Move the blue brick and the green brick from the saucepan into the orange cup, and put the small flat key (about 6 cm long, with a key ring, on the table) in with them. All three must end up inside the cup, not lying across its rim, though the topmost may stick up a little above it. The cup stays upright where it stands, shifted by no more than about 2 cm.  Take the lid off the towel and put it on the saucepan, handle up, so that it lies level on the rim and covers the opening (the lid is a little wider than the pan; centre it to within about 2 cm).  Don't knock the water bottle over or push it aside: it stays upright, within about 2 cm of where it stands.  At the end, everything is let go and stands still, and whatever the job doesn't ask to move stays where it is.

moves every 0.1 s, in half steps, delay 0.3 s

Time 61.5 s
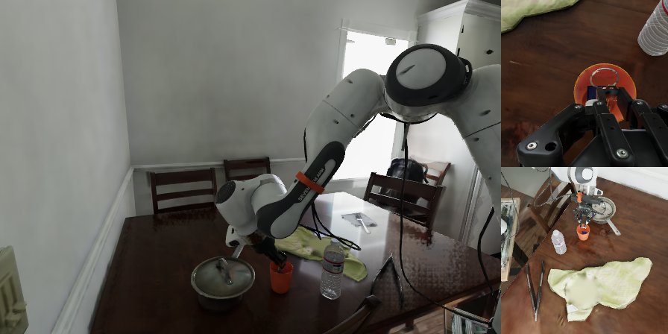C512 R527617422548580535558501419021e581484373

R497504501
hold
hold
hold
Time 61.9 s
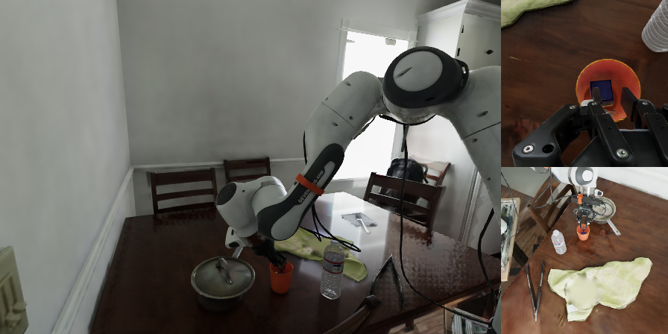C512 R526619422547581535559501419026e581485374

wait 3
R500476500
R500452500
R489414488501500498516
R480382476499500497516
R465360457496500495539
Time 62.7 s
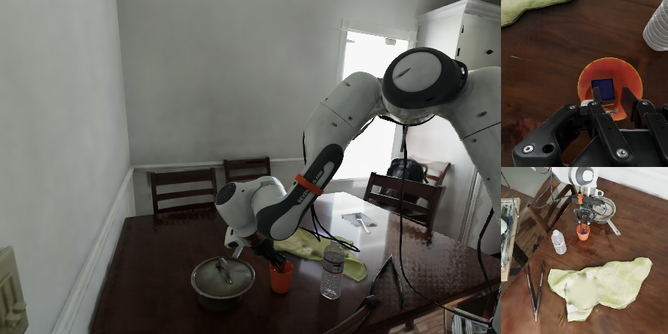C512 R525618423547581535559501419026e581485374

R454354445496498495530
R454368445496498495540
R460388447494498494531
R481428462494500494522
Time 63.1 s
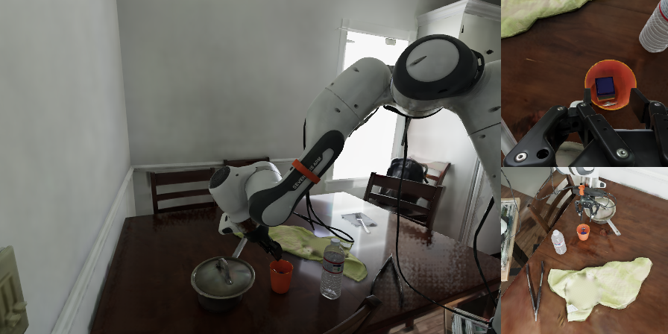C512 R520605421546581536558503419049e582481369

R498460477493500493514
R512482489493502493505
R517492492492502495500
R514494492492502495500
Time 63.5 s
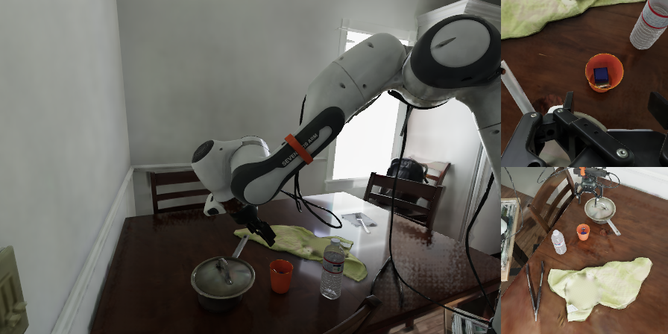C512 R512590415545581537559504419083e582477363

R514494492493500496500
R512494496495500497500
R508494498
R506494499
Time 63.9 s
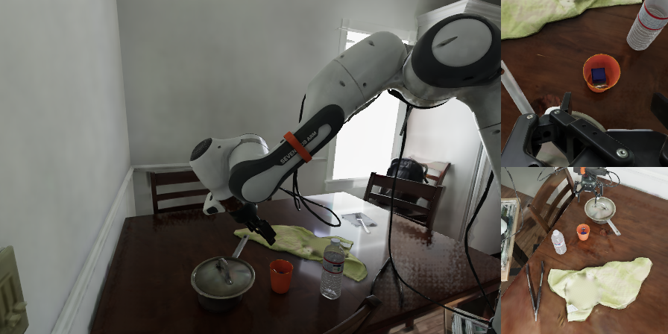C512 R512589414547581536559502419085e582476362

R503494499
R501494498
R501496498
R501498498
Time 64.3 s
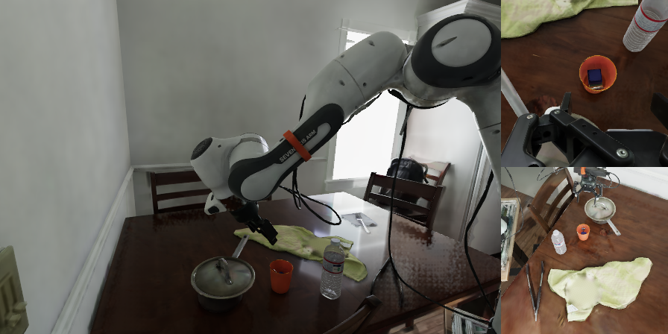C512 R513589414548581534559500419085e582476362

R502500497
hold
hold
hold
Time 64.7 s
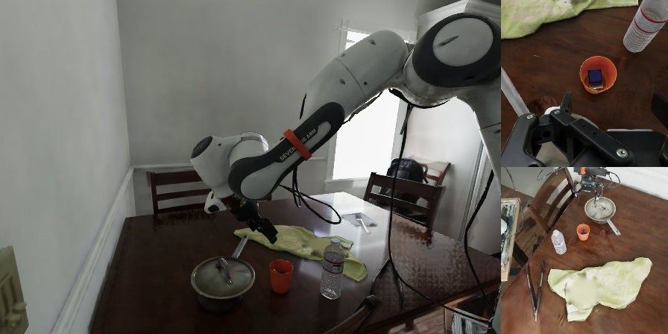C512 R513588414548581535559500419085e583476362

hold
hold
hold
hold
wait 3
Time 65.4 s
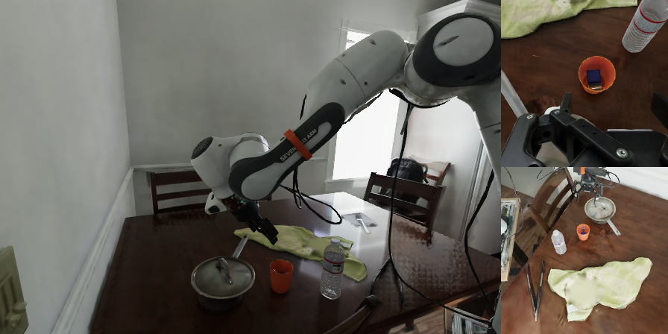C512 R514589414548581534559499419085e583476362

hold
hold
hold
hold
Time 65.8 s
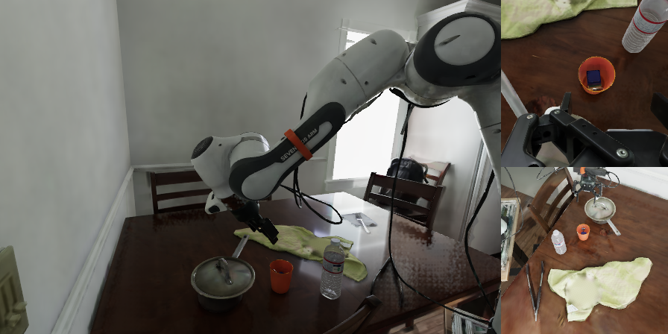C512 R514589414548581535559500419085e583476362

hold
hold
hold
hold
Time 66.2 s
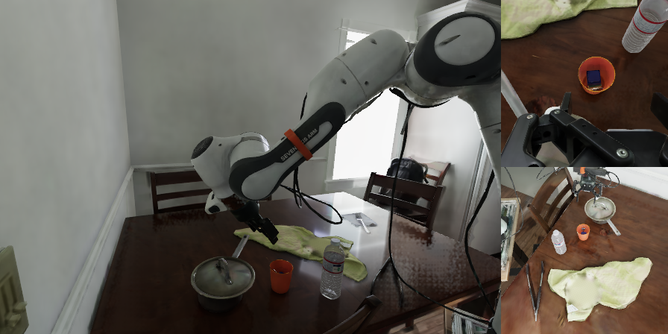C512 R514588414548581535559500419085e583476362

hold
hold
hold
hold
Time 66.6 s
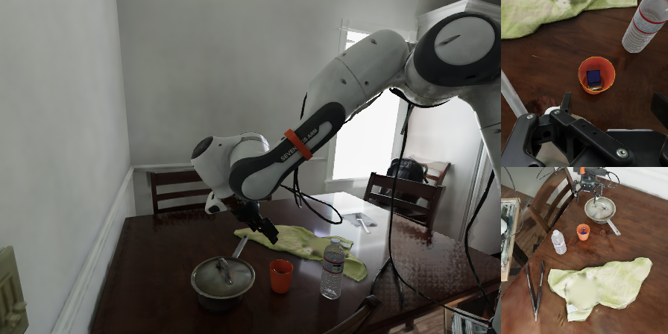C512 R514588414548581535559500419085e583476362

done
